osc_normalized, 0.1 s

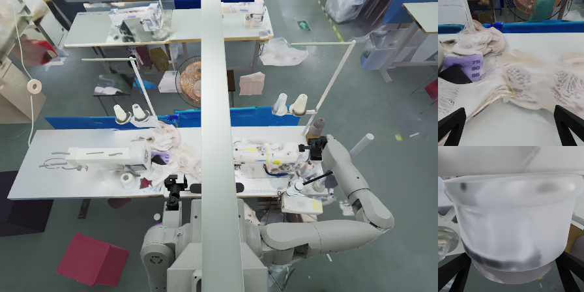R 560 -579 221, 25 2 -97, 97 -2 25, 88. L 456 255 135, 94 2 -34, 1 -100 -2, 89. Camera -117 -10 1471, 51 0 -86, -2 -100 -1

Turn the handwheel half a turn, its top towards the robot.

[-0.015, 0.000, 0.000, -0.002, -0.111, -0.006, -0.90, 0.000, 0.000, 0.000, 0.000, 0.000, 0.000, -0.99]
